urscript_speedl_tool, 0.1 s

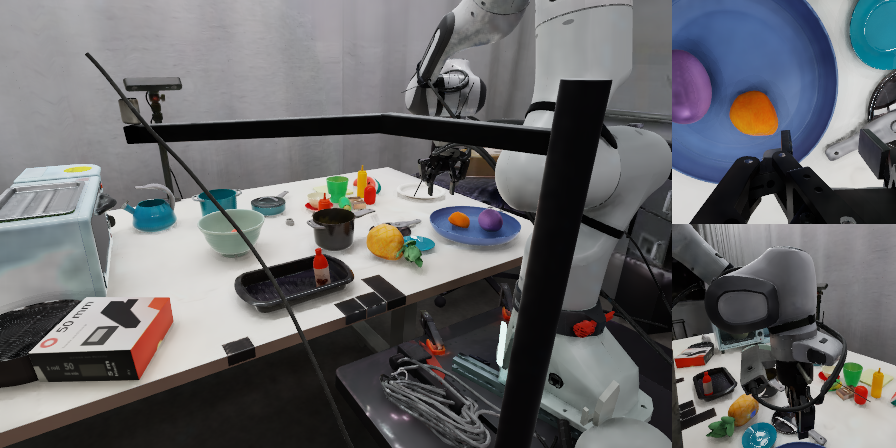R 293 364 1130, 0 100 0, -99 0 -13, 58. Camera 485, 0 38 93, 100 0 0

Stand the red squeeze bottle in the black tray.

speedl(in_tool([-0.015, 0.111, -0.012, 0.02, -0.02, -0.03]), a=5)
rq_move(85)
